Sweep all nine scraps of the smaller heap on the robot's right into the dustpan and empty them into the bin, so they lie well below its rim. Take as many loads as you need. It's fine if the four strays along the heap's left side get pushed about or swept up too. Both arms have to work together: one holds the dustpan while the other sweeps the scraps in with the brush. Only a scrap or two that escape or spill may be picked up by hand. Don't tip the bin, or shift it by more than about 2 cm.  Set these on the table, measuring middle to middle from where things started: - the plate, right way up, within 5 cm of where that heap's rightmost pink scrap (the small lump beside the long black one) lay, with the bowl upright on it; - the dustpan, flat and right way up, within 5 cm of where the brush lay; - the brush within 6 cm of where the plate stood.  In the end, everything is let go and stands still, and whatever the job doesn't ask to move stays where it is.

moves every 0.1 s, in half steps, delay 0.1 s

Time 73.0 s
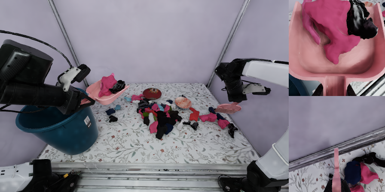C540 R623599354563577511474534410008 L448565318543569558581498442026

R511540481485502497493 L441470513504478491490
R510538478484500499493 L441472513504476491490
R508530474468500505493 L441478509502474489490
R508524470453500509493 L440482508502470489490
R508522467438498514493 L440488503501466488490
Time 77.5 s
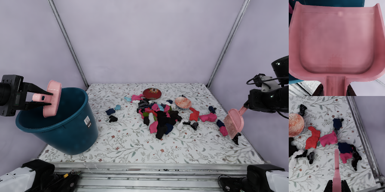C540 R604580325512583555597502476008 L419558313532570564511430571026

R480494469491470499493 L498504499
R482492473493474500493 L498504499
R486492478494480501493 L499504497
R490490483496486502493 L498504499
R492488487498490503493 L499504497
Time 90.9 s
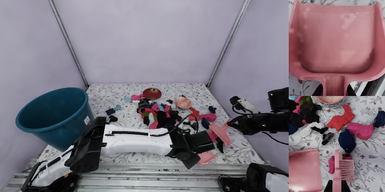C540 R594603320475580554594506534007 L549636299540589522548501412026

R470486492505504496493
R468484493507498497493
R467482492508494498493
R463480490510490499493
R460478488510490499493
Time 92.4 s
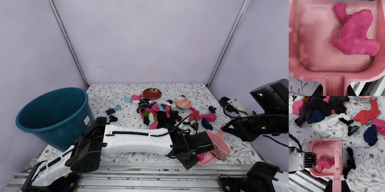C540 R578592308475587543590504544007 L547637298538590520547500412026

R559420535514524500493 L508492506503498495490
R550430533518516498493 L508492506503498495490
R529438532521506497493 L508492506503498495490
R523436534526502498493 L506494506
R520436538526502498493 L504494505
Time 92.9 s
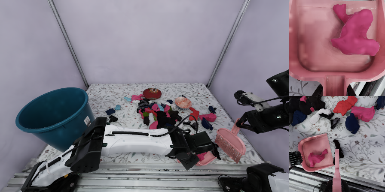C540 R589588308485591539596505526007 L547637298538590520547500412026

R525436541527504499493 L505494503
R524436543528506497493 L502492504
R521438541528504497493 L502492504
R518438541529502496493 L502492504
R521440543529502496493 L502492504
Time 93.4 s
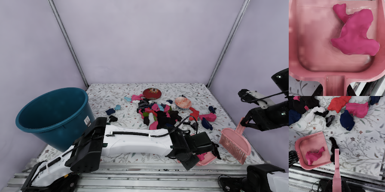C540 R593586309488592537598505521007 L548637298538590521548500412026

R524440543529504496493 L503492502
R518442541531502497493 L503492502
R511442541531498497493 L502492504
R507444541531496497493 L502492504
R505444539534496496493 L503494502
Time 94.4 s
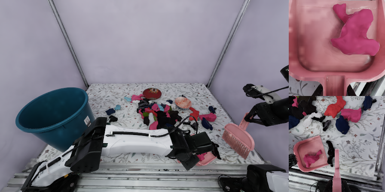C540 R595581311490590542598502520007 L548637298538590521548500412026

R501488520511500498493 L503494499
R501494513 L502494501
R503498507 L502494501
R503502502 L502494501
L502494501
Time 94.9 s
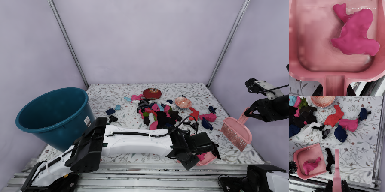C540 R596579314490587548598501520008 L548637298538590521548500412026

L502494501
R501504498 L502494501
R501504498 L502494501
L502494501
L502494501
L502494501
L502496501
L502496501
L502496501
L502484501
L503472499
L494464501
L484456502499504502490
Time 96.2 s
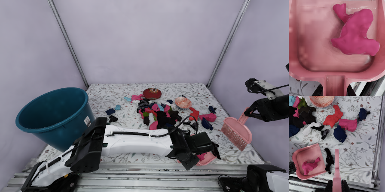C540 R596579314490587548598500519008 L547637298538590521548500412026

L469456503498506503490
L454456500497510505490
L446458502495514504490
L447462503493516503490
L455466503493518500490
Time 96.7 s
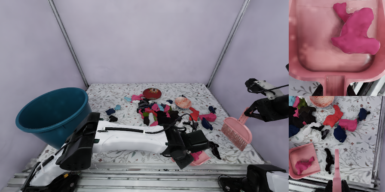C540 R596579314490587548598500519008 L539635298532593520546503411026

L464468500494518498490
L476470496493516496490
L493474496494512494490
L506474494496510492490
L513484494496508492490
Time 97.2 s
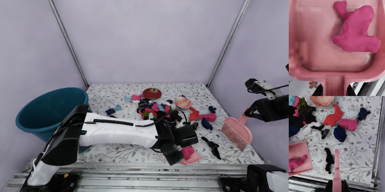C540 R596579314490587548598500519008 L531634299529594517541504409026

L513492494496506492490
L513496494496506492490
L512502493494506491490
L512504493496506492490
L509508494496506492490
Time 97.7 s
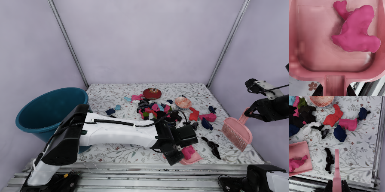C540 R596579314490587548598500519008 L531634300530594517540503408026

L506510494496504495490
L504512493495504497490
L503508492494504498490
L500508493493504500490
L500506493493504500490
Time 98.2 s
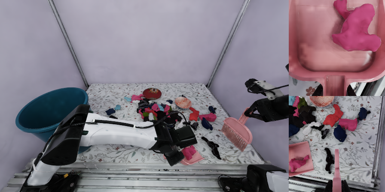C540 R596579314490587548598500519008 L532635300533593517540503408026

L500506493494504501490
L500506493494504501490
L500506493494504501490
L500506493496504499490
L500506493496504499490
L500506493
L499504494
L498504496
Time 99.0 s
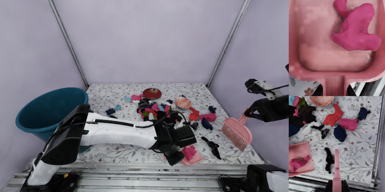C540 R596579314490587548598500519008 L533636299534593515539501408026

L498504496
L498504496
L496502495
L495502497
L497502498
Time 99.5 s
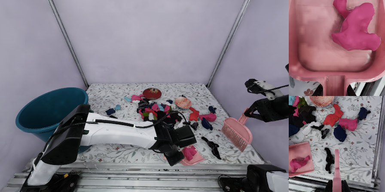C540 R596579314490587548598500519008 L533636299534593515539501408026

L496502499
L497502498
L497502498
L497502498
L496502499
R494510501507512493493
R491520503513524485493
R484528506520536477493
R493522514531548475493
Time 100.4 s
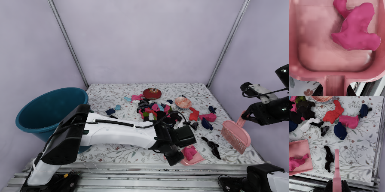C540 R593583313494588546598495521008 L533636299534593515538501408026

R498530525535554473493
R500538529533554472493
R497544529529546474493
R493544529526536476493
R498526525522528486493
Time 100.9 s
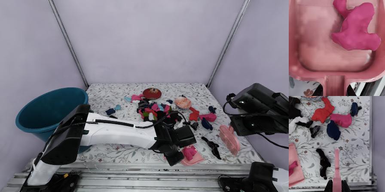C540 R588594312518583553596474507008 L533636299534593515538501408026

R501516520522520493493
R505508518523516498493
R506518513518510498493
R504520512516506498493
R502516511513506499493
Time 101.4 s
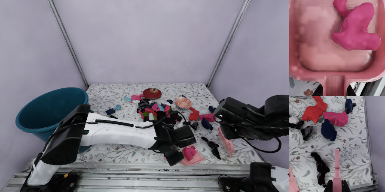C540 R587601314528580554595468498008 L533636299534593515538501408026

R502510511513504502493
R502506511513504502493
R503508509512504501493
R504510505510504499493
R505514503507502497493
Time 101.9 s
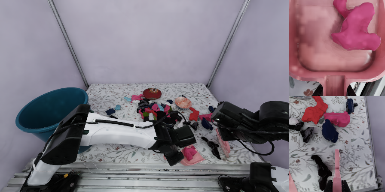C540 R587605315527578556595469496008 L533636299534593515538501408026

R507516500505502496493
R509514497
R512510493
R512504493
R512504493
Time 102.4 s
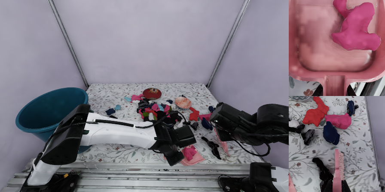C540 R586607316527577558595470495008 L533636299534593515538500408026

R512504493
R511504495
R509502494
R508500496
R506500494
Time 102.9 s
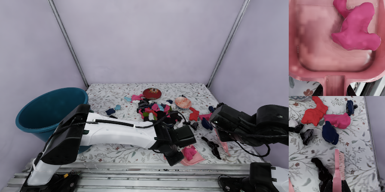C540 R587607316528576559595469495008 L533636299534593515538500408026

R505500496
R504500498
R502502497
hold
hold
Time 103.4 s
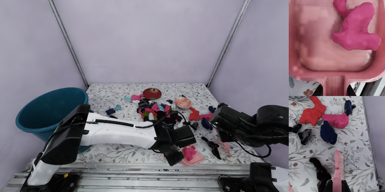C540 R587607315529576559595468494008 L533636299534593515538500408026

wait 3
R498488506499510512493
R498476511500520524493 L500500500
R494474516503528536493
R487472520506532545493
R478476522510524553493
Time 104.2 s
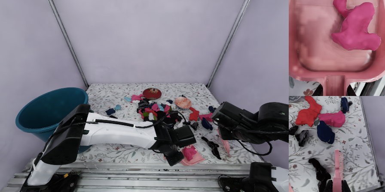C540 R589606316530578555595473486008 L533636299534593514538500408026

R471478522514516558493
R452480525513500552493
R435484529511486541493
R422490527507470526493
R415492522505460518493
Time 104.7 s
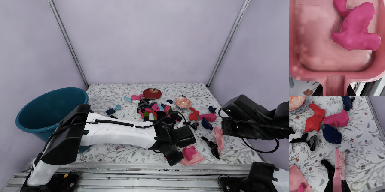C540 R587604317517581556597496477007 L533636299534593514538500408026

R415490512506452513493
R413490504506448513493
R418488496506448513493
R419486491506446513493
R422482486506446513493
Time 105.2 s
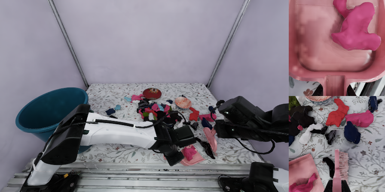C540 R578605316501582557600497502007 L533636299534593514538500408026

R422482484506446513493
R423480482504448512493
R422480479504448512493
R437452489504460512493
R451426498506472513493
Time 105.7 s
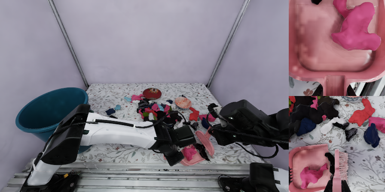C540 R569605311485583554596498529007 L533636299534593514538500408026

R465398505506484513493
R473384511506490513493
R502398511504496508493
R529414515502500504493
R556436514499506502493
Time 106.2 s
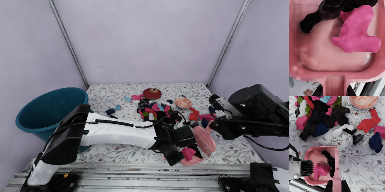C540 R566591310479583552594502535007 L533636299534593514538500408026

R566448513497506501493
R568452510499504502493
R565454510499502502493
R537456510503494502493
R528458512505492503493
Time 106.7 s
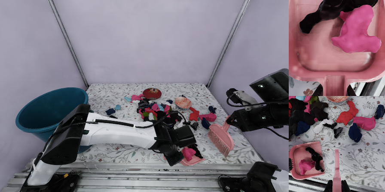C540 R583587312489587548598501521007 L533636299534593514538500408026

R523460513508488503493
R529458517508494503493
R518458519512492503493
R509460518512490503493
R505462521512488503493
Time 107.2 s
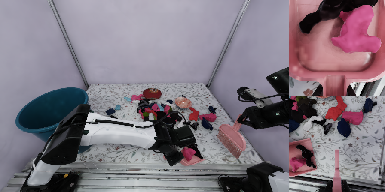C540 R591585311492589545598500518008 L533636299534593514538500408026

R510462524512492503493
R512460525513494502493
R508460524515492503493
R507462526513492502493
R507462526513494502493
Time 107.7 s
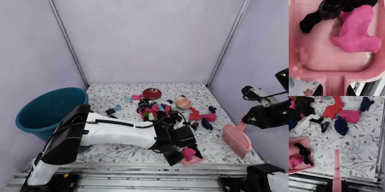C540 R595584311492590544599500517008 L533636299534593514538500408026

R507462526515492503493
R502464526515492503493
R498466525517492504493
R492466526518490502493
R490466525518492502493
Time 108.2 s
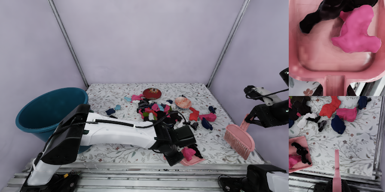C540 R597584311493591542599500516008 L533636299534593514538500408026

R492466526518492502493
R492466526518494502493
R492470526515494503493
R494478523513496502493
R496486517509496501493
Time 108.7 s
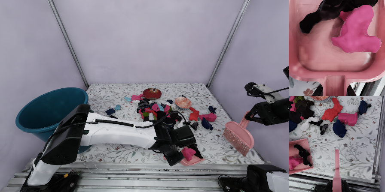C540 R596581312491589545598500518008 L533636299534593514538500408026

R499494509
R499496504
hold
hold
hold
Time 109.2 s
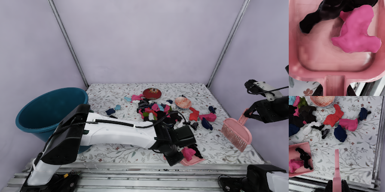C540 R596579314490587548598500520008 L533636299534593514538500408026

hold
R498502511503486499493 L498478499504500491490
R494504523506468499493 L497456498508500481490
R492506533508454498493 L491436496512500472490
R486508539511442498493 L495414497516500462490
R480510540511436498493 L512392501519500450490
R477510538513432499493 L527374503523500441490
